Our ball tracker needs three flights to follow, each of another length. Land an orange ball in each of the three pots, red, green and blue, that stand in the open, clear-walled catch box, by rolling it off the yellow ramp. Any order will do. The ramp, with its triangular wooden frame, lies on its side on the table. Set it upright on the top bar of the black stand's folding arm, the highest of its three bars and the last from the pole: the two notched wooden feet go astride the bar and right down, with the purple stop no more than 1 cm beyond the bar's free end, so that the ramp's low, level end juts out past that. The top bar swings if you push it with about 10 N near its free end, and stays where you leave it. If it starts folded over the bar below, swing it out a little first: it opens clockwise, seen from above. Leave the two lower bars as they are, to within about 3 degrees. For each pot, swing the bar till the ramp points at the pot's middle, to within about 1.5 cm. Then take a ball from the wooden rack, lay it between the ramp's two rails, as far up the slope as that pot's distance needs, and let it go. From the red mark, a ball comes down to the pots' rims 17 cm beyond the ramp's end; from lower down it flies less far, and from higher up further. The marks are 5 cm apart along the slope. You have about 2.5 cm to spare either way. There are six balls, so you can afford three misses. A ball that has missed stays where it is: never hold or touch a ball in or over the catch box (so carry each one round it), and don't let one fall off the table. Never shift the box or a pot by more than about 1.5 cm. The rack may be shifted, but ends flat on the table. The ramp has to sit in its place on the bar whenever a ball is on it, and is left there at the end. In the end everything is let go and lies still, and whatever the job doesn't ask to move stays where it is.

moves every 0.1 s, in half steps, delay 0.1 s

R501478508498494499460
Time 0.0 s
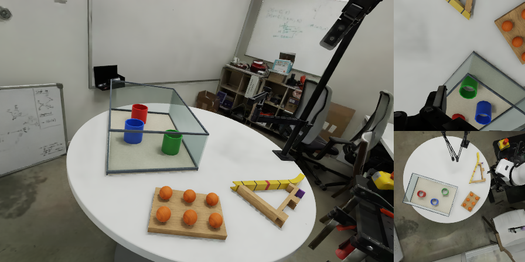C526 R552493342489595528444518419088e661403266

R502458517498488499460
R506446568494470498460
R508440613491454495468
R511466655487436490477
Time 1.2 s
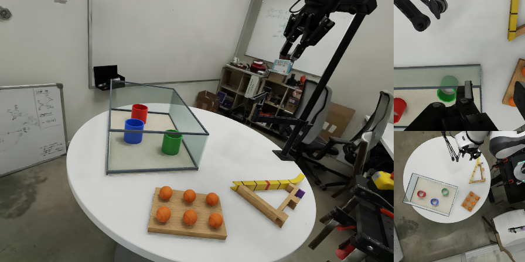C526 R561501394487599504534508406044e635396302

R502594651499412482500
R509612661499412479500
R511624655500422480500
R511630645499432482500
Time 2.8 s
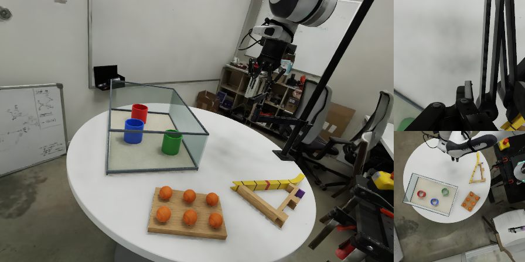C526 R564531429500600500585500447044e601412329

hold
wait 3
R501524498
R501548498
R504566498
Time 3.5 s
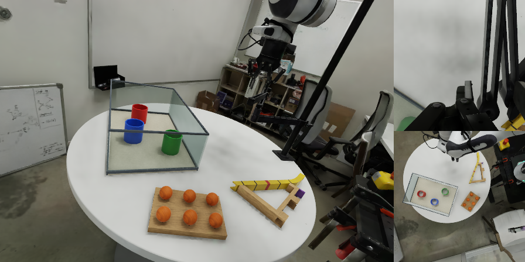C526 R564533428500600499585500447044e600413330

R504576501
R503558502
R503536502
R486514512503506500500
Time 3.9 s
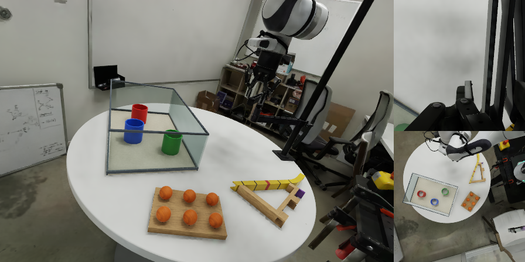C526 R564542428501600498585498447044e598416333

R469502524504512501500
R455498538504524501500
R446500547503536500500
R445504554500544497500
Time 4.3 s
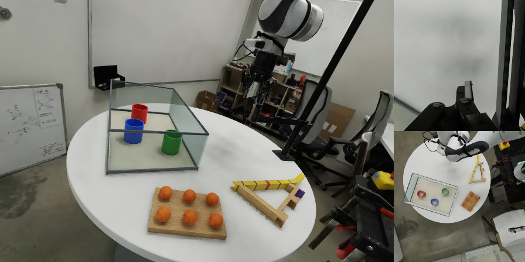C526 R561542430500600499580500441044e596419334

R436504566501550498500
R435504571503546500500
R436502572506542499500
R449502559506530499500
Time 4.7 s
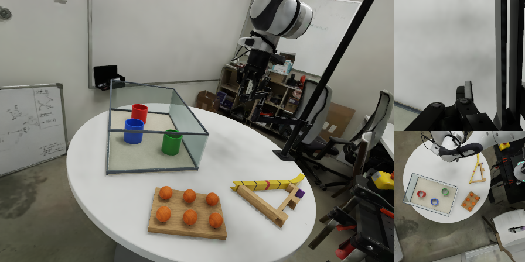C526 R555542435500600497566498425044e593423337

R462502549506518499500
R471502538506512499500
R478502531506508499500
R482502526506508499500
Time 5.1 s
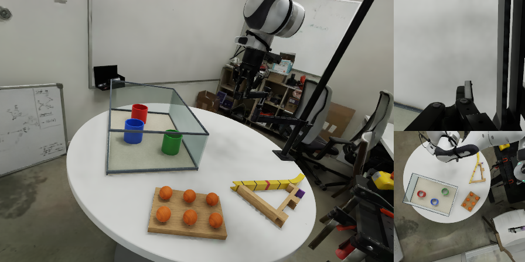C526 R552542438500600497562498422044e591426339

R483502525506506499500
R484502523506506499500
R484502523506506499500
R484502523506506499500
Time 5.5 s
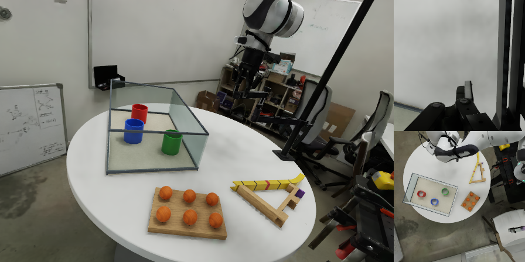C526 R552542439500600497561498421044e591427339

R487502520506504499500
R488502519504504498500
R491502518
R492502517
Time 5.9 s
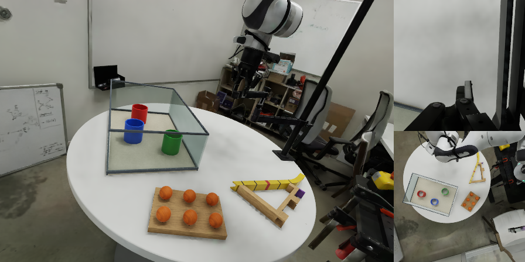C526 R551542440500600498561499421044e591427340

R493502515
R495504514
R495502514
R495502514
R495504514
R495504514
R495502514
R495502514
R495502514
R495502514
R495502514
R495500514
R495500514
R495500514
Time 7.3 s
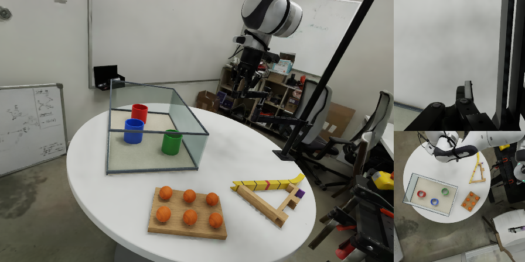C526 R551542440500600498561499420044e591428340

R496500512
R496500512
R498500509
R499500507
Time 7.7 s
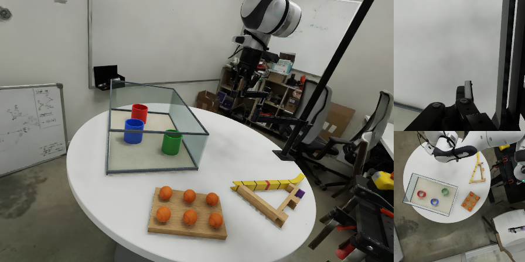C526 R550542441500600499560499420044e590428340

R499500507
R501500506
R501500506
R501500506
R501500506
R501500506
R501500506
R502500504
R502500504
R502500504
R502500504
R511500493
R518500484
R520496480
R523492477
R523468477
R520446478
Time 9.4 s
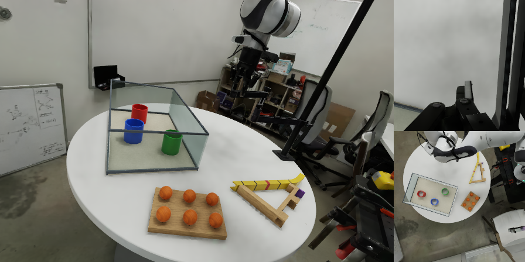C526 R550542441500600499560500420044e591428340

R513406464500520500500
R505374451499538502500
R497374416496562505500
R493392385492578507500
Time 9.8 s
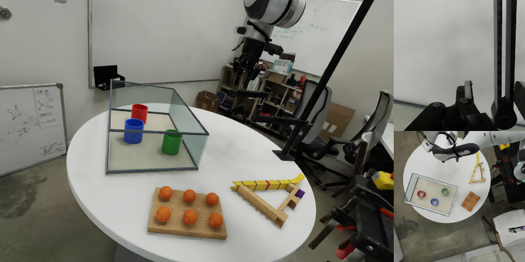C526 R548530442498600502545503411044e592423336

R502434360489588507500
R511470349489592507500
R520500351491594508500
R525516357494596508500
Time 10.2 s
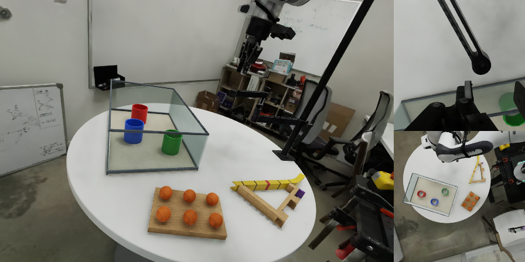C526 R544521429494600502499502400044e595414326

R530526364497596508500
R533530369498596509500
R534532375500594510500
R534536375500594510500
